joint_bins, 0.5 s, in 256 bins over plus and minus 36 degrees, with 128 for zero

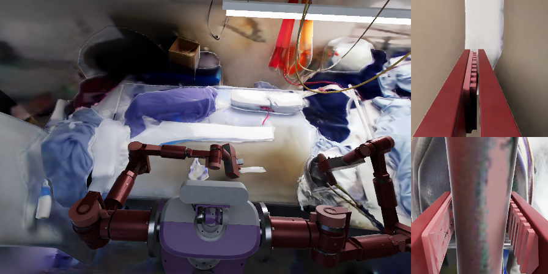R joints 130 -13 -98 -109 86 119 10, 327 -579 157, 11 -3 -99, 21 -98 5, 32. L joints 23 96 -1 -88 -62 64 -12, 370 -163 21, 5 -48 -88, -99 -12 1, 0. Camera -99 28 1179, 49 0 -87, 4 -100 3

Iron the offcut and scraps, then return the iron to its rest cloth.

154 92 100 126 123 138 166 0 128 128 128 128 128 128 128 0
